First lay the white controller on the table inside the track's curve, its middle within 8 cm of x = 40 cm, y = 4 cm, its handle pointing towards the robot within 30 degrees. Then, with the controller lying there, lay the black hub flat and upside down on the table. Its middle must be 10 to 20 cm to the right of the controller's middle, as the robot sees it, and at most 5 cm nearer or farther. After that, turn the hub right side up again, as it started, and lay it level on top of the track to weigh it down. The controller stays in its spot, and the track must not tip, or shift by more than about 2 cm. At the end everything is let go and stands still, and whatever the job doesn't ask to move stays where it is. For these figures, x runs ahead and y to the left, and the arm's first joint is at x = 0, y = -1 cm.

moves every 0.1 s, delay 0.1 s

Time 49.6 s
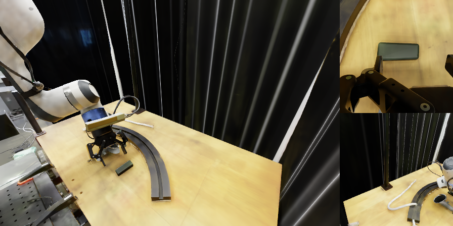C529 R439612344547575453434494425088e388460318

R521518502493499484500
R522516502496500488500
R522515500498500491500
R521512501499500493500
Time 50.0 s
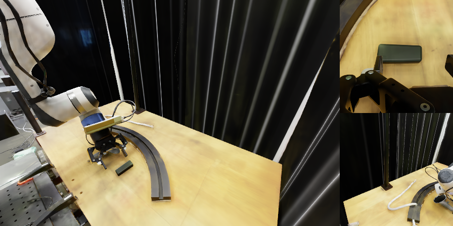C529 R441616343553567449434496425088e389464324

R520511501500500493500
R519511502500500494500
R517511503501500494500
R516511503501500495500
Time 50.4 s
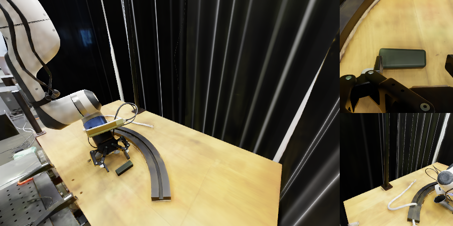C529 R443618341554566448434496425088e391466326

R516512502501500495500
R515510503501500495500
R513509504501500495500
R512508505501499496500
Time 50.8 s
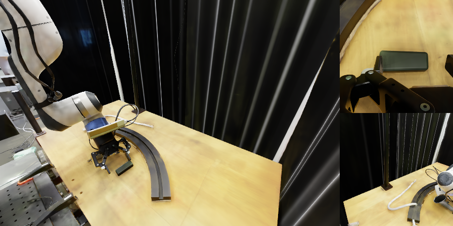C529 R444618341555566448434496425088e392467327

R512508505501499496500
R512508505501499496500
R511508505501500496500
R509508504501500496500
R507506503
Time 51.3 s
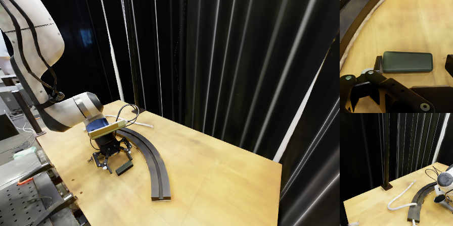C529 R446620342556565449434498425088e392469328

R504503502
R502499501
R501496500
R500495499
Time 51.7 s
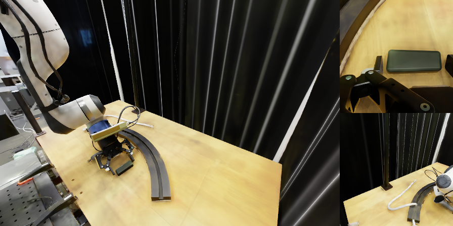C529 R447622342557564449434499425088e393470329

R499495499
R499496499
R499496499
R499496500
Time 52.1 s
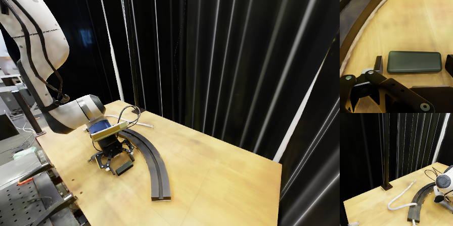C529 R447621342557564449434499425088e393470329

R498497500
R498497499
R498498499
R498499498
R498499498
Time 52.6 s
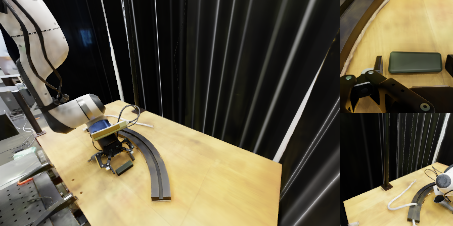C529 R447621342558564449434500425088e393470329

R498500498
hold
hold
hold
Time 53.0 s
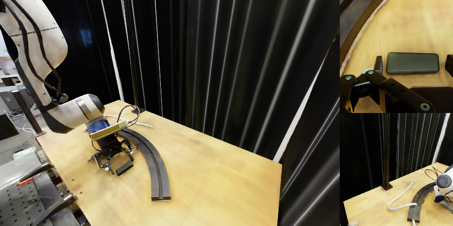C529 R447621342558564449434499425088e393470329

hold
hold
R500500501500500501460
R500500501500500501460
R500500501500500501460
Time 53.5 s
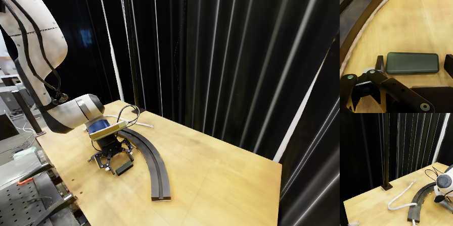C529 R447620342558564449434500425075e393470329

R500501501500500501460
R500501500500500501460
R500501500500500501460
R500501500500500501460
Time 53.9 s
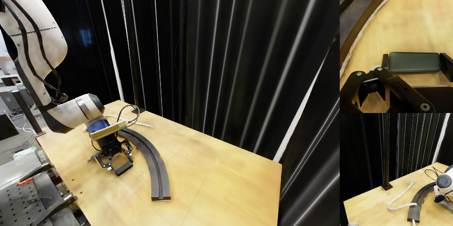C529 R447620342558564449434500425073e393469329

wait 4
R500497500502501503490
R500494500503501505490
R499487500507503511490
R498480499511504516490
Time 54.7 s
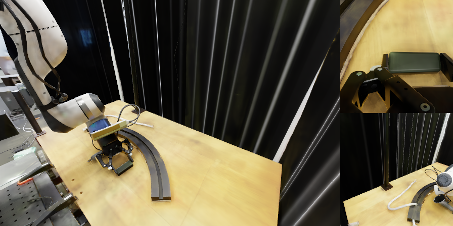C529 R447620343555567450434498425073e393468326

R498479498514504520490
R498480497515504522490
R496484496515503523490
R494489497515503523490
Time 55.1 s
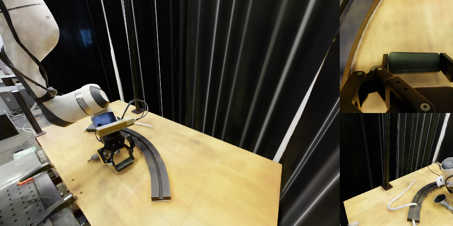C529 R448615343536583458431493428073e394461315

R493493499515502523490
R493495500515502523490
R493496501515501523490
R494496501516501523490
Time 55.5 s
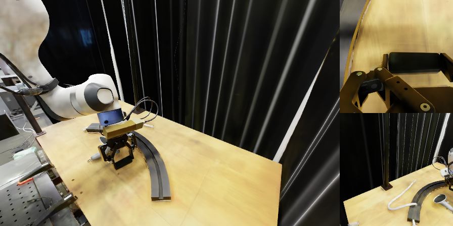C529 R447613342512594470432486428073e396458306

R495497502517500522490
R496498502518500520490
R496499503520499518490
R497501503522500517490
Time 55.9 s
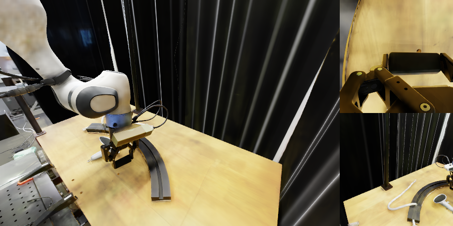C529 R446612342490599486435483426073e399457298

R497502504523500516490
R497503504523501516490
R496505505523501516490
R494506507523501518490
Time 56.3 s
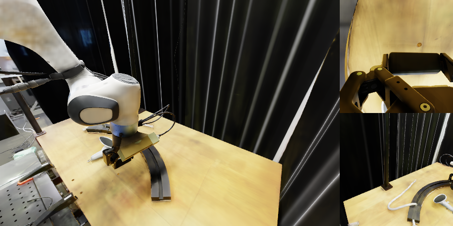C529 R446611341475596509436490424072e404458290

R495507509523501519490
R497507512524502519490
R499510514524503518490
R500512515523503516490
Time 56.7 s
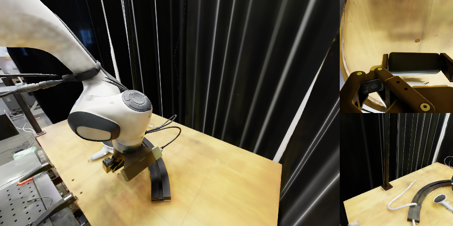C529 R445612340460587528436496423072e410462281

R500514515517503513490
R500514515513502510490
R500511516509501507490
R499509515506500505490
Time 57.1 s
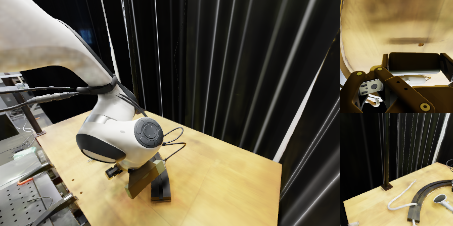C529 R445617340454580540434500425072e418468275

R499508514504500504490
R499507511503500504490
R499507510503500503490
R499508509502500503490
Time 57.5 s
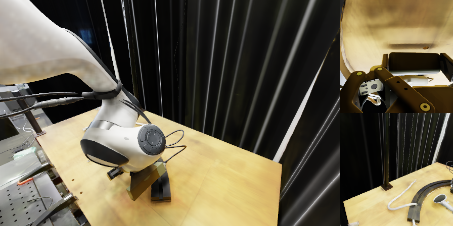C529 R445618342453578541434500425072e420471274

R499507508502500503490
R500507507502500503490
R500506507
R500506506
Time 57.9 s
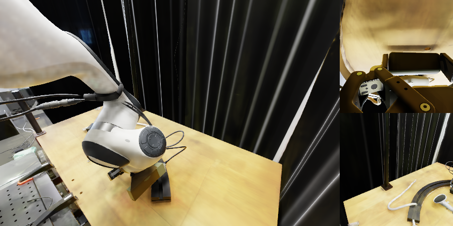C529 R445619343453578542434500425072e421472273

R500505505
R500505505
R500504504
R499503503
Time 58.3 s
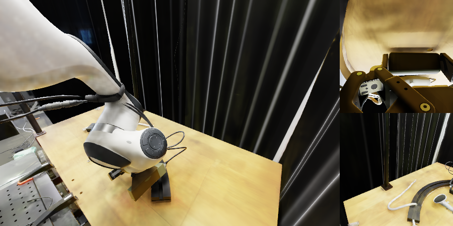C529 R445620343452577543434501425072e422473273

R499501502
hold
hold
hold
